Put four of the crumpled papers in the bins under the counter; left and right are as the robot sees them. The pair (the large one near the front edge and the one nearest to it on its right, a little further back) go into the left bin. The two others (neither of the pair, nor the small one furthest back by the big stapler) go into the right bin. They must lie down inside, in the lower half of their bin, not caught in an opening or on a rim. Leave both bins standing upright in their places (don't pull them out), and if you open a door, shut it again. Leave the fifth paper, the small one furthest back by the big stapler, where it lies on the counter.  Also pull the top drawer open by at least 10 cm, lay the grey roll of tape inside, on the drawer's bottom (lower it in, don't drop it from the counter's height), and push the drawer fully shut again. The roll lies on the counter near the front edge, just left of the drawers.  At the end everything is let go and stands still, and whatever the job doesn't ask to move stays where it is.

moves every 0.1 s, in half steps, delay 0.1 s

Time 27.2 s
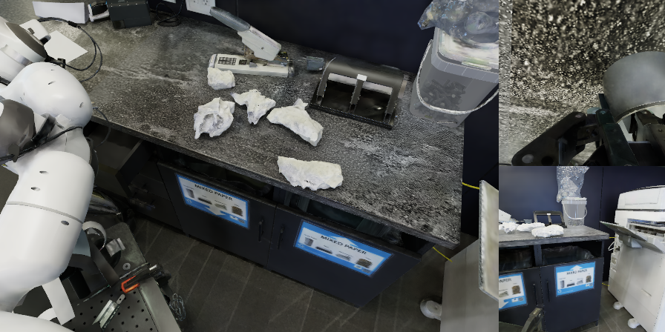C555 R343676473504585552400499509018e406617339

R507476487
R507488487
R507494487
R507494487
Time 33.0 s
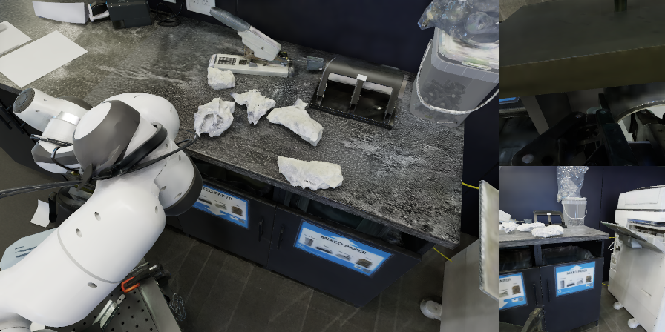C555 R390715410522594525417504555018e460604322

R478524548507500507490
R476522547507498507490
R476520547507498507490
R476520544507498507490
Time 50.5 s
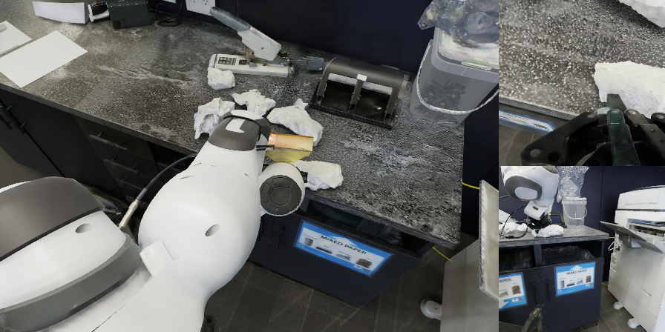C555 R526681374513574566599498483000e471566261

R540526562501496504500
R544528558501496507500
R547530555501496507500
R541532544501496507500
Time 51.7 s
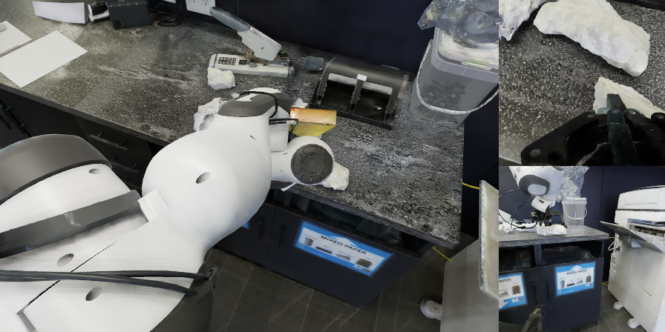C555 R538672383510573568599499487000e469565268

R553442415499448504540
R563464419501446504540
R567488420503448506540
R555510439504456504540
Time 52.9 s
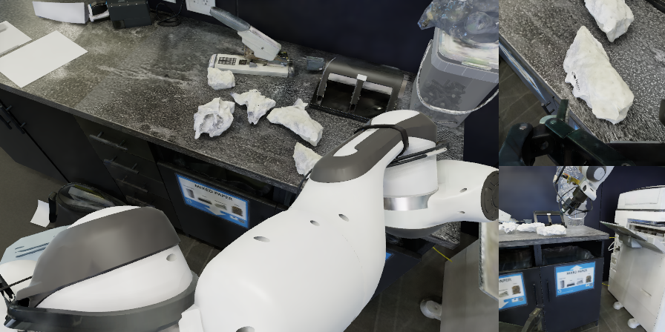C555 R562659355472573563591499542088e480576256

R520544486504480504500
R517544486504480504500
R514544483501482504500
R515544482501482504500
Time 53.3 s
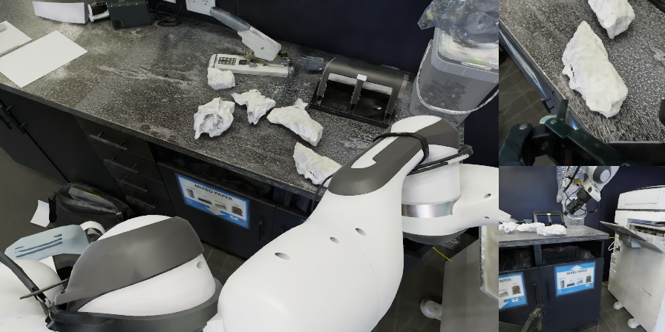C555 R564659354468572562589499547088e483581257

R515546482501482504500
R514546480503482506500
R510546484503486506500
R507546487503488503500
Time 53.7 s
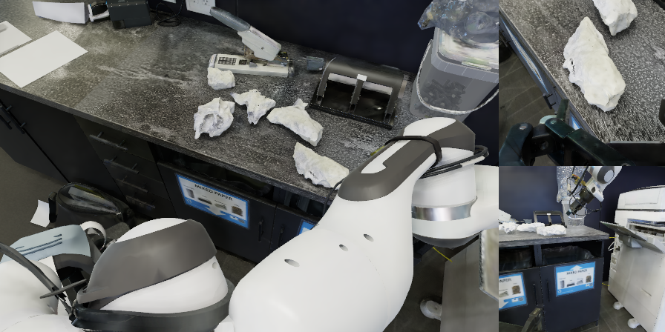C555 R567659352465572560586499551088e485585258

R501546490503490503500
R497546492501490504500
R494544492501490504500
R494546492500490503500
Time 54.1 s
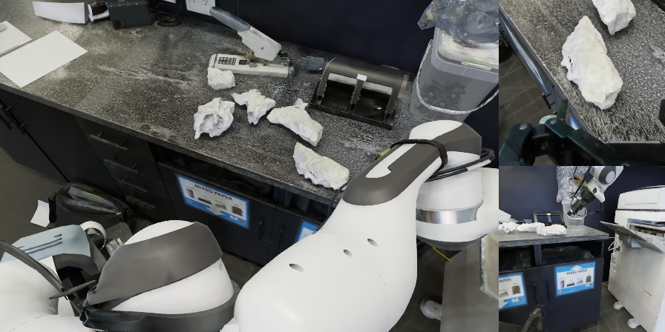C555 R567660351464571560585499552088e486587258

R499542493500492503500
R499528496
R501512499
hold
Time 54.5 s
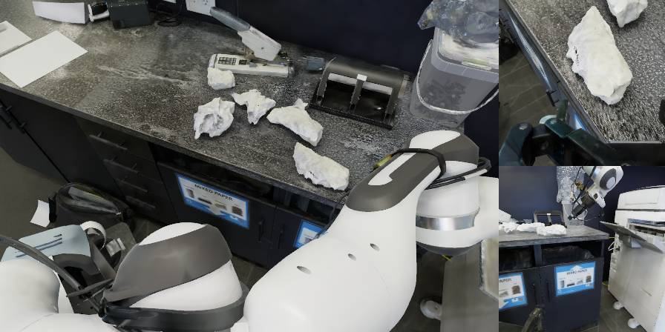C555 R567666351461570559584500555088e488590259

R501492499
R499492499
R497496497
R496498499
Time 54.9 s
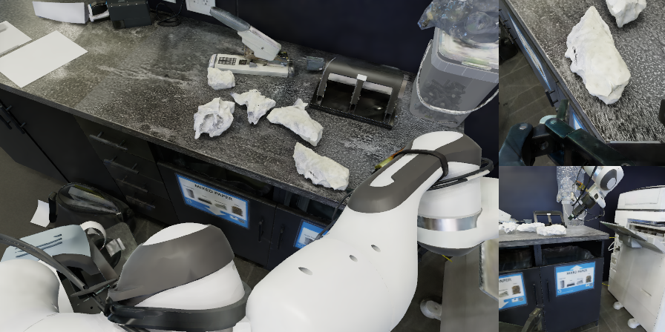C555 R568665351461570559583500555088e488591260

R496498499
R496498499
R496498499
R496498499
R496498499
R494500497
R494502497
R496502499
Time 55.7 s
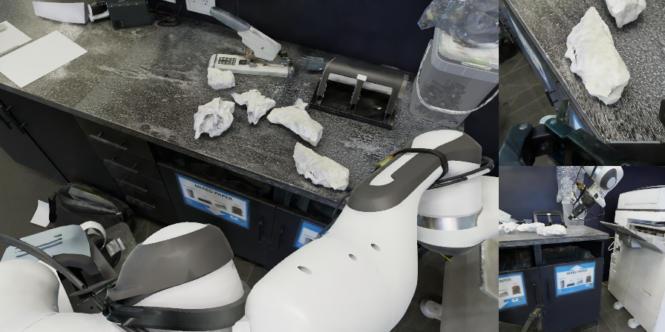C555 R568665351461571559583500555088e488591260

hold
hold
hold
hold
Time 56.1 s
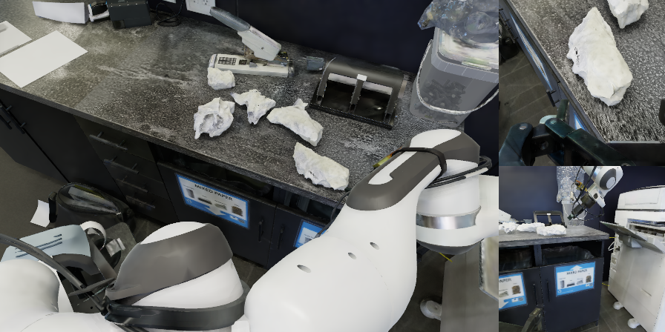C555 R567665351461571559583500556088e488590260

hold
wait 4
R500516511
R496530521
R493550535501498499500
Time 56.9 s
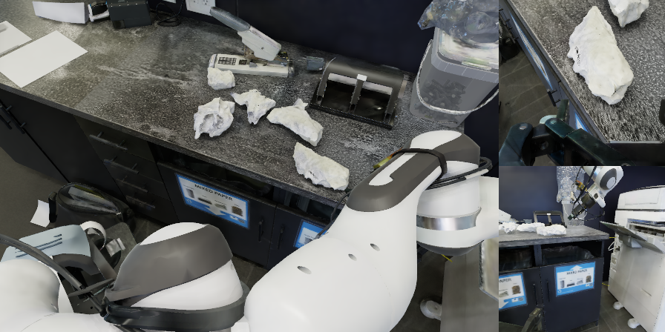C555 R567665351461571559583501555088e488591260

R492566548
R492574554501496499500
R490574555
R492568551
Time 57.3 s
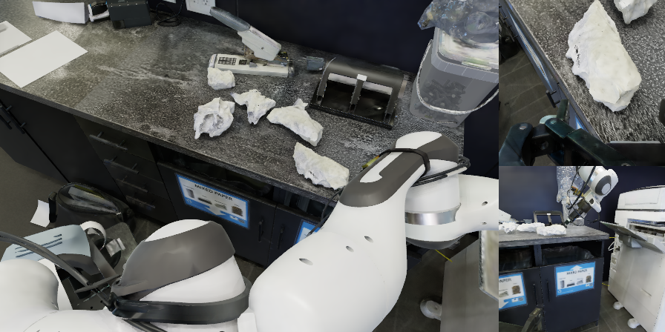C555 R563674356460571557583502556088e489593262

R492560548
R492552542
R490548538
R495538531
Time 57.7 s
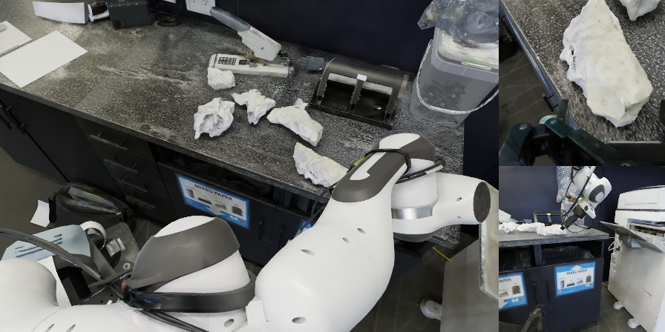C555 R561681361459571557583502556088e490596264

R497532525
R502522518
R506516514
R507514513504498499460
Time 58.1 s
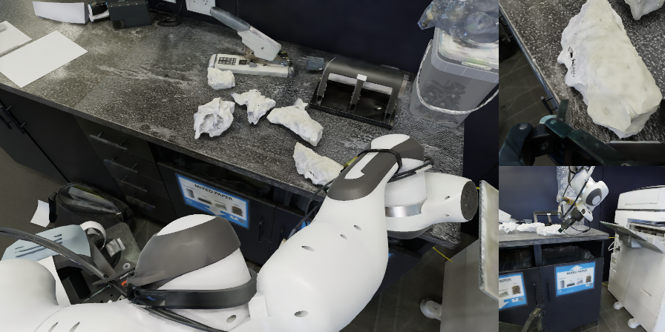C555 R559684364459571557583502556088e490597265

R509512511504498499460
R509512511504498499460
R509512511504498499460
R509510511503498497460
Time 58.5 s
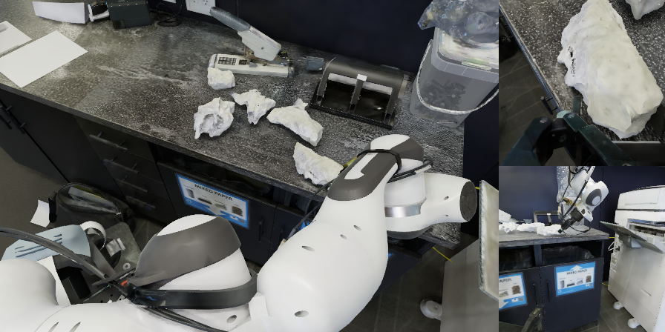C555 R559684364459571557583502556061e490597265

R509508511503498497460
R506510508501498499460
R504510507501498499460
R503510503500500500460
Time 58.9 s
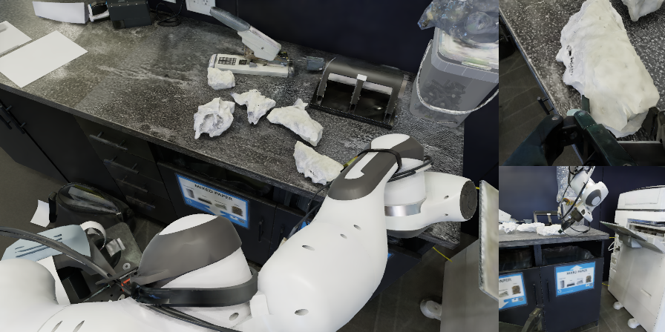C555 R560684365460571558582500557050e490598266

R500508500500500500460
R500506497
R500502497
hold
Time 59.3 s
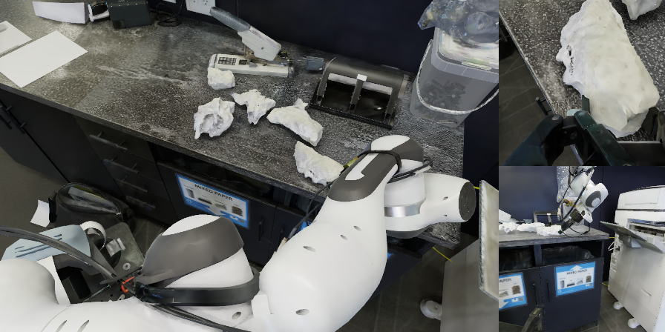C555 R560685366460570558582500557050e491599266

hold
R497480494
R497462492
R496436487
R491410483
R487400482
R480398480
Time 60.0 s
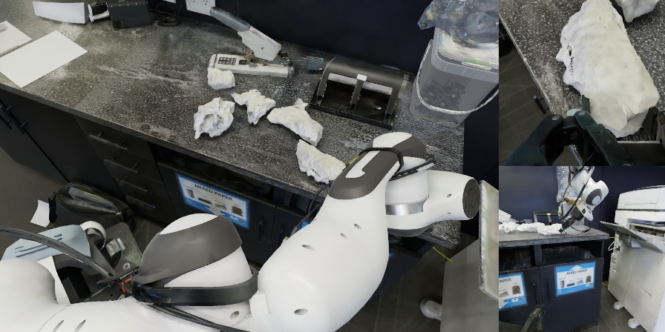C555 R562682365461571559582498557050e490598266

R476422482499500507490
R472444486497500509490
R469462489499500510490
R470468490500500508490
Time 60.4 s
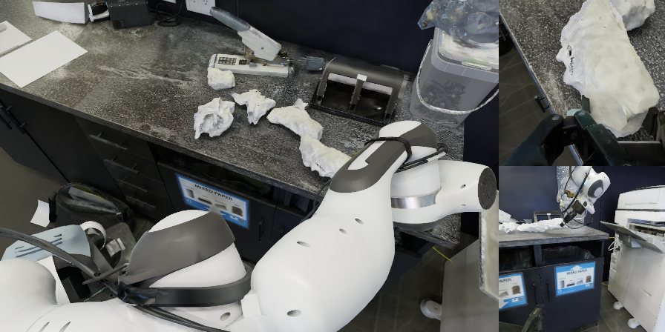C555 R563674364462572558582497558050e489594265

R472470492500502508490
R473468490500502508490
R477470492499502507490
R482474493
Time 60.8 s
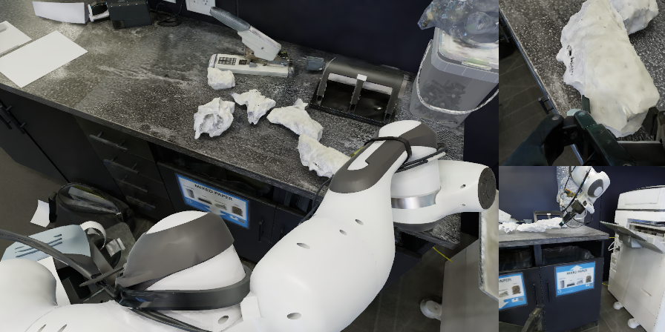C555 R561672363460571558582499557050e488592264

R489484497
R493494501
hold
R503504503
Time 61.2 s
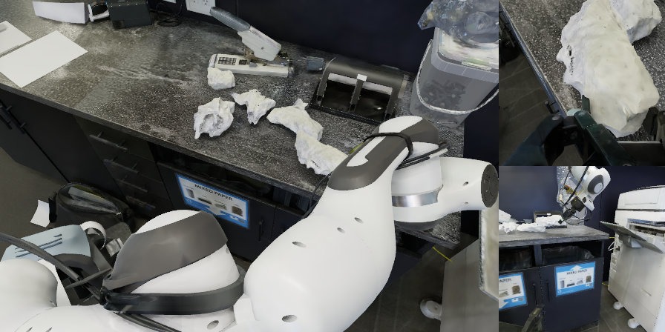C555 R559670363459571557582501557050e487590263

R506504503
R509502503
R509502503
R509502503
R507502504
R507502504
R507502504
R507506484506500500490
R505510466507502501490
R502516438511502503490
R497520415514502503490
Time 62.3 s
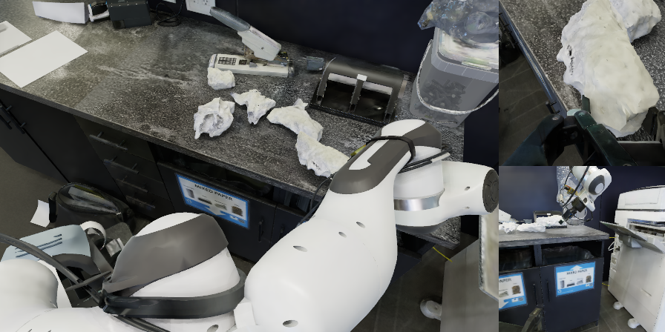C555 R560670360459570559583501556050e487590261

R490518425514500503490
R485516424514502503490
R480516427516502501490
R478518422518502501490
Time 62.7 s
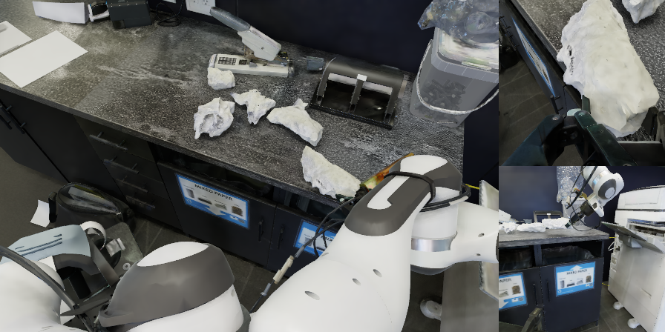C555 R561674348459565564584500554050e487590253

R480512441514502500490
R481516439516504498490
R481522439517506497490
R481528431520508497490
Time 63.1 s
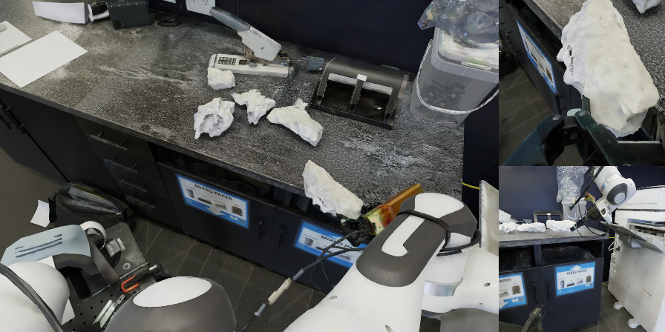C555 R560677336460559570586497551050e486589244

R481524445516506498490
R484530445517506497490
R487538448517508497490
R488548446518508496490
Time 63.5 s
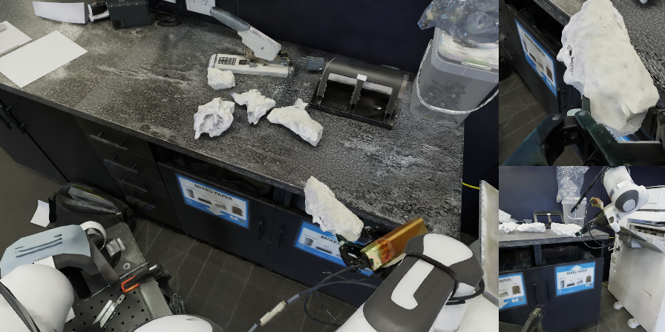C555 R560682325463554576588494547049e484590236

R488538460516506496490
R493548465511508494490
R498558470508510494490
R500570469506512491490
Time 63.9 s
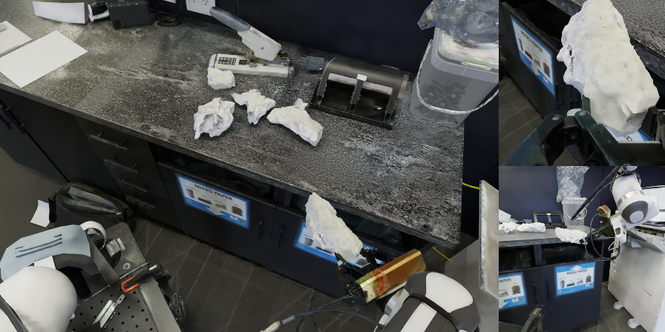C555 R559689317467550580590491542049e484594229

R498556479504510493490
R501564482501510493490
R506572486500512492490
R510584487497514492490
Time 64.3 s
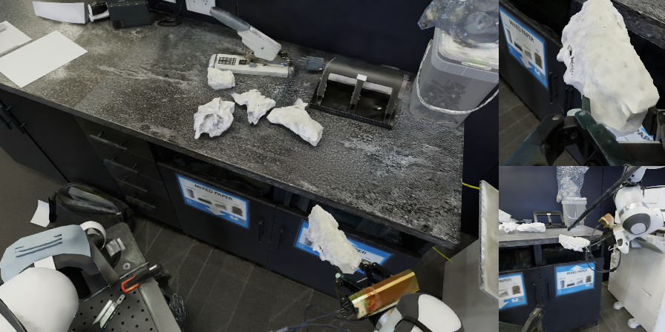C555 R561699313474549583593489535049e484598225

R504566493499512493490
R511570503497514494490
R521572513496518493490
R521566515496516493490
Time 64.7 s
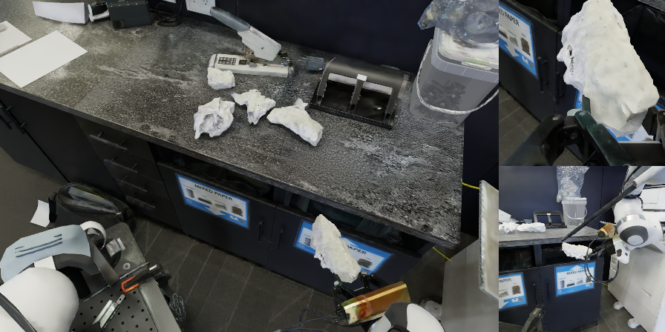C555 R563710311482551584595488527049e485603224

R531560534496520496490
R541554552493524499490
R537538548493518499490
R543524562494518500490
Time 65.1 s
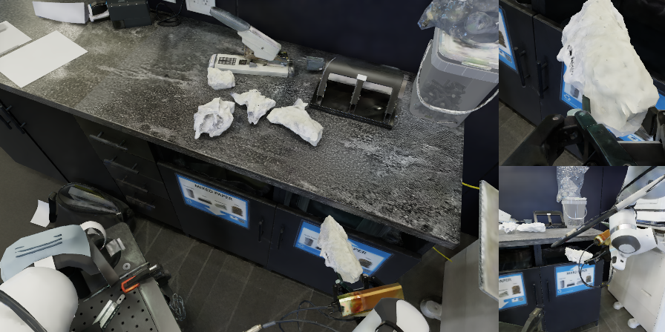C555 R568719315494553584598487515049e487608226

R550512572497520503490
R559508580500522503490
R560506590503522503490
R561506594506522503490
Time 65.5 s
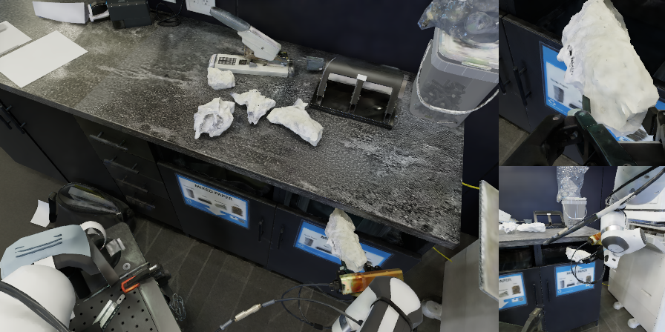C555 R574721323501555584599489507049e489611231

R561506597507522501490
R547504572507518501490
R547504572510516499490
R550504575513518499490
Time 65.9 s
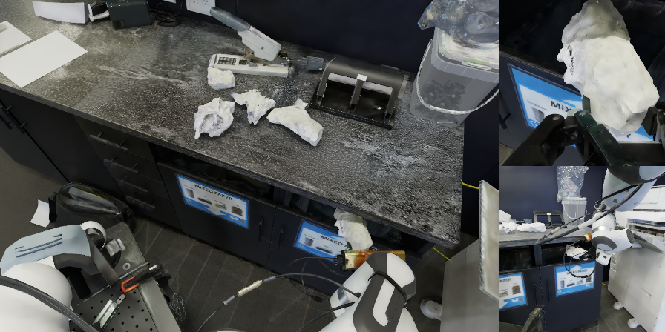C555 R580722335508553584599490497049e492616239

R556502580513518499490
R546504565510514499490
R543504562508512497490
R539502555508512497490
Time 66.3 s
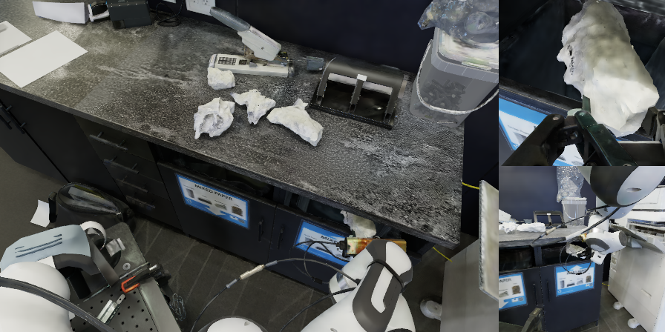C555 R586722345514549586599490490049e493623243

R539500552508512497490
R534500548507510499490
R529502539507508499490
R526500534506508497490
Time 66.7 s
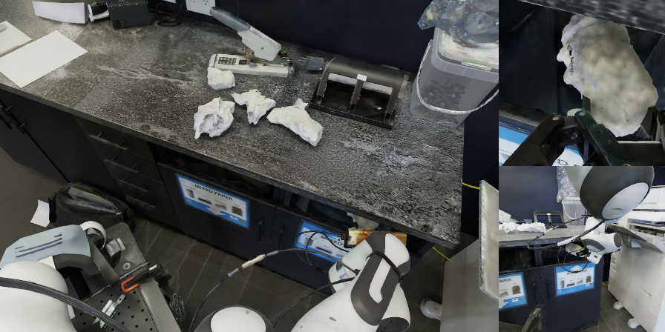C555 R589723351517546587598489486049e494627248

R524500530506508497490e502518533
R523498528504508499490e502514533
R521498527503506497490
R520502525501504496490
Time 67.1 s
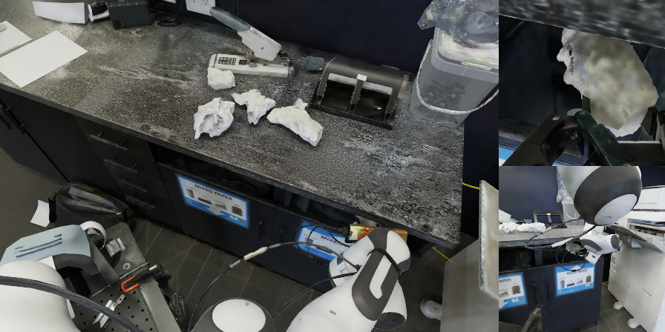C555 R592723355520544588598491482049e494630251

R517504523500504494490
R514506517500502494539
R510504513500502494539
R510502510500502494539
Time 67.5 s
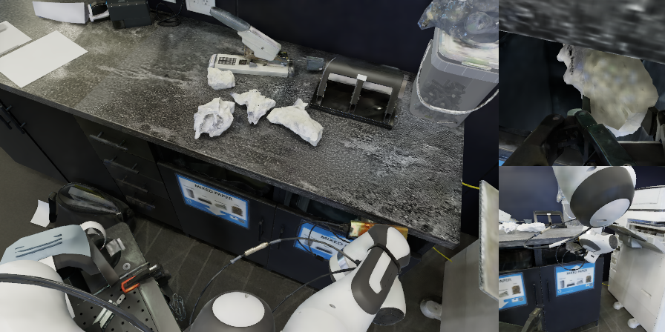C555 R593723356521544588598491481053e494630253

R509500508501502496531
R509498508501500496522
R507498510501500496513
R506498508
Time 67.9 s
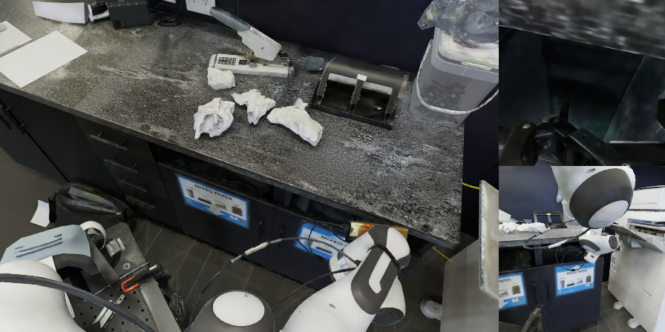C555 R593723356522543587598490481086e494631254

R503498508
R501500504
hold
hold
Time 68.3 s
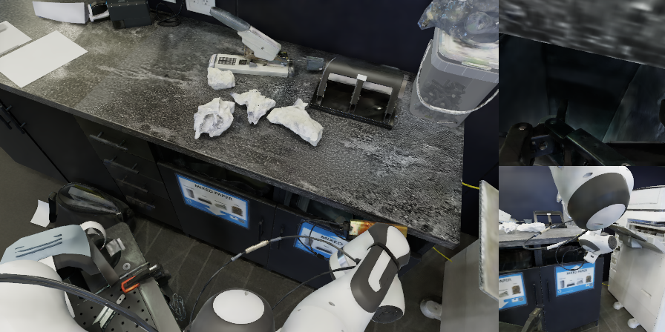C555 R594723358522542588598489481088e494632254

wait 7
R490496485499498501500
R481492468499498504500
R466486444499494507500
R451478424497492509500
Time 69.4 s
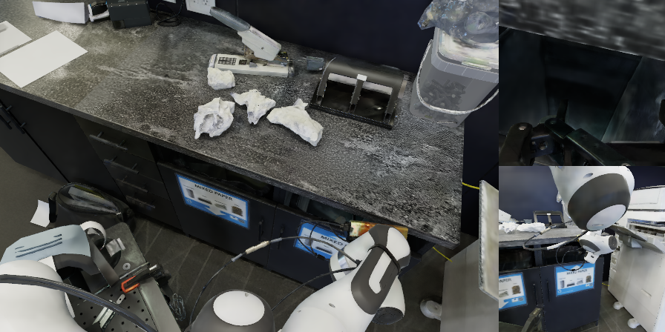C555 R594724355523543588597489480088e494631252

R450474431499490507500
R439466428499488507500
R429460427499484510500
R420454421499484510500
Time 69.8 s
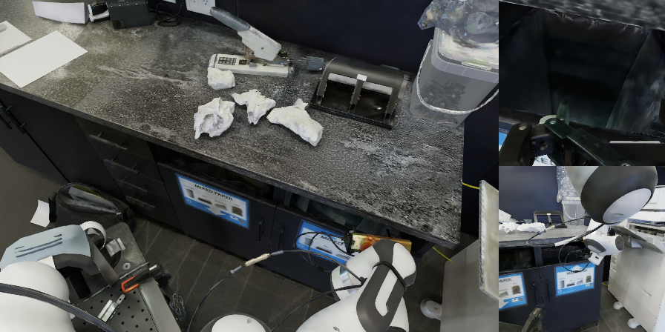C555 R591721347521543588598491481088e493627244

R430462440497484509500
R422448434497482509500
R412432433494480509500
R408402443494476506500
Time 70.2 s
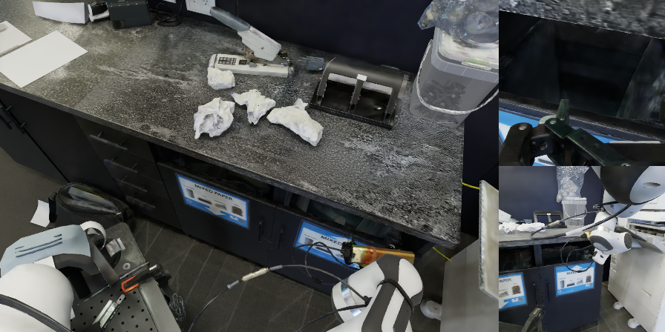C555 R585714337516542589599494485088e491617234

R406380453493476504500
R407362478496472504500
R404354501494470506500
R405368533493468507500
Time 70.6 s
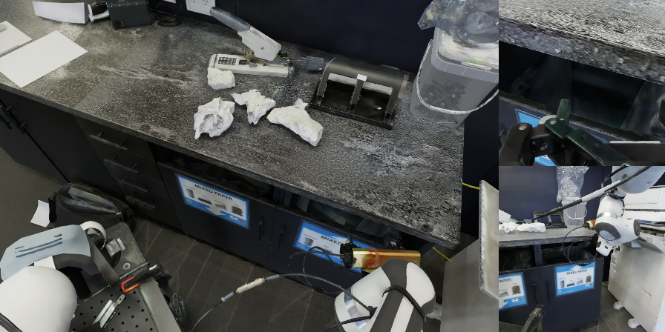C555 R579698334509540591599492494088e487606229

R411384556492466509500
R421418571492468509500
R433448574490470510500
R444470574490472510500
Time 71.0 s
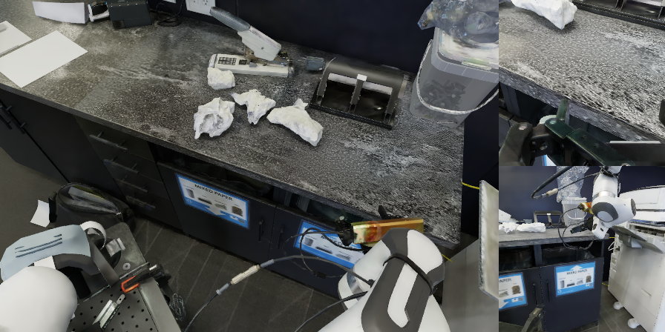C555 R570679344497539592599492507088e485594232

R459484550490480507500
R469488548490480507500
R472488551492480509500
R471486561492478509500
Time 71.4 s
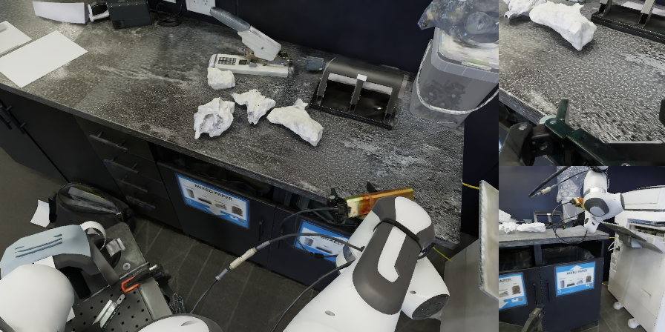C555 R565675356488540591598493516088e486592239

R478494548492480509500
R478500554490480507500
R478502557492480506500
R475500565493478507500
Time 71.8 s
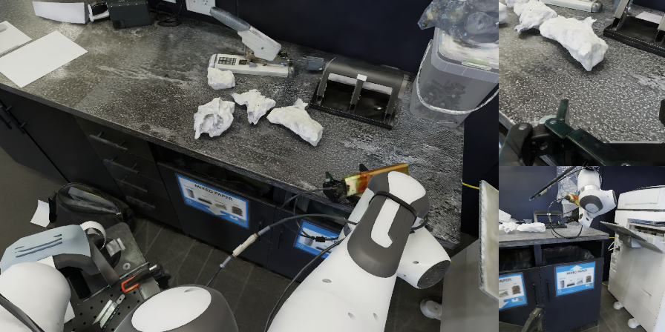C555 R561671367480540590597494524088e488593245

R481504548493482507500
R482506550492482506500
R482506544492484506500
R483506543490484507500
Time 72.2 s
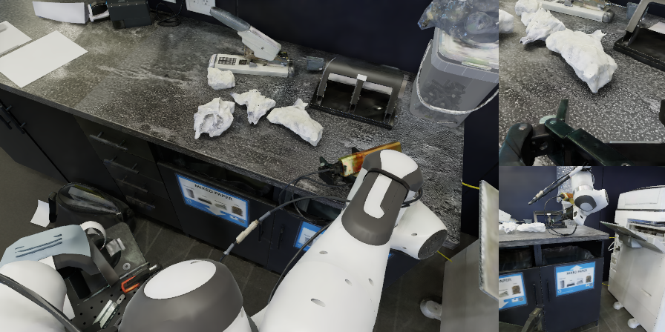C555 R558669378474539588595495531088e489595253

R485506535490486507500
R490510521492488506500
R492512514492488506500
R492514506490490504500
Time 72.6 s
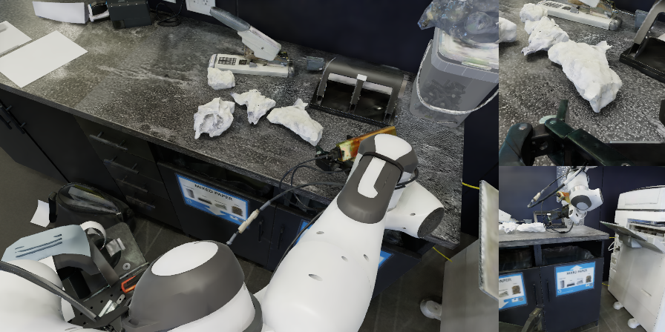C555 R556667386469539587594496535088e490597258

R493514504490490504500
R492514503490490504500
R490514504490490504500
R492514503490490504500
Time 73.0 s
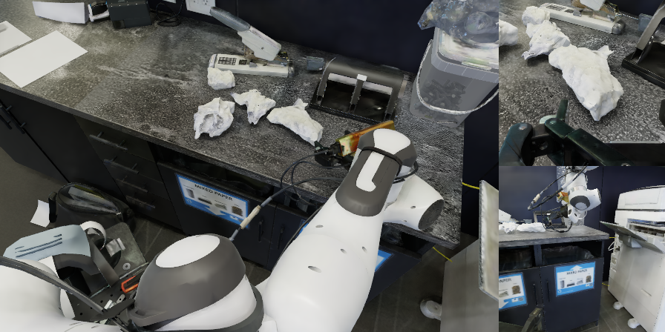C555 R555667389467538586593496537088e491599261

R492516503490492504500
R493516499489492506500
R493518493487492504500
R496518487489494503500
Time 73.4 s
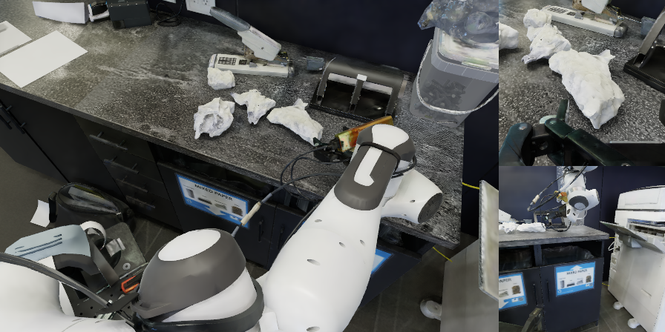C555 R555666392466538586592496539088e491600263

R496518484489494503500
R496518482489494503500
R496518482489494503500
R497514486492496503500
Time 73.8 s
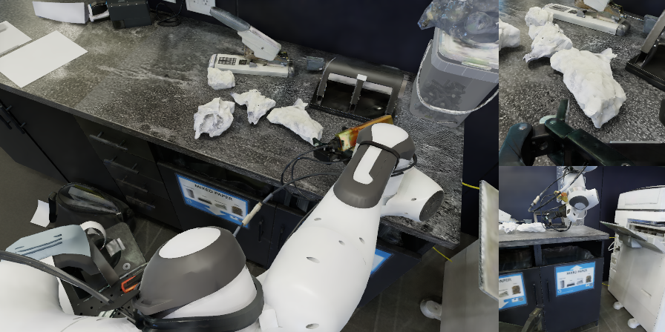C555 R554667391464540584591498540088e491600263

R499508493494498503500
R497504497
hold
hold
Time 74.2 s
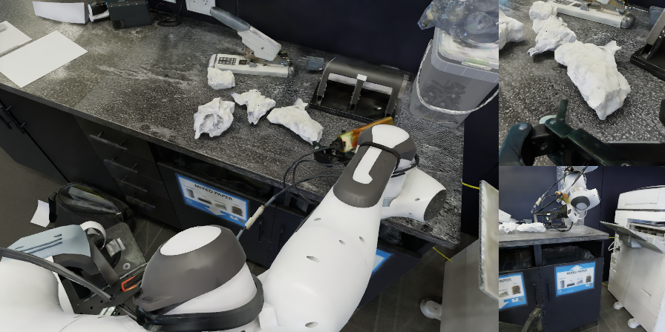C555 R554669390463541583591500541088e491600264

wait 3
R497510511
R494522523
R490540541
R489552557
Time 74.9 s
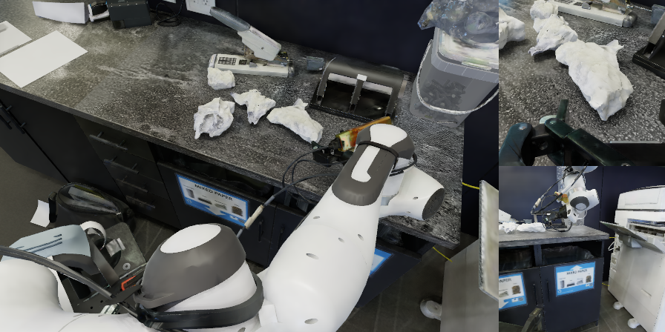C555 R553670391462542582591500542088e491601265

R491556564
R493554564503502497500
R498546559
R499540555
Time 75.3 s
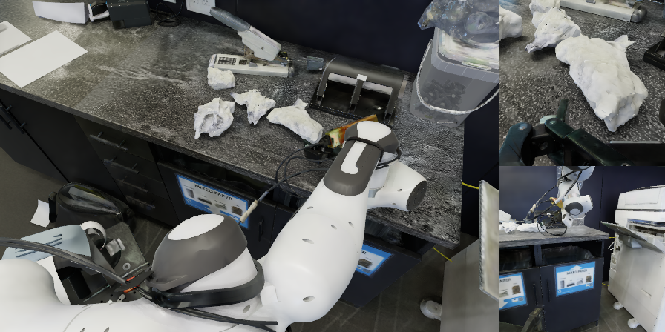C555 R549677399460542581590501544088e492606271

R500532551503504497500
R500528548503504497500
R503522540501506496500
R506518531501506496500
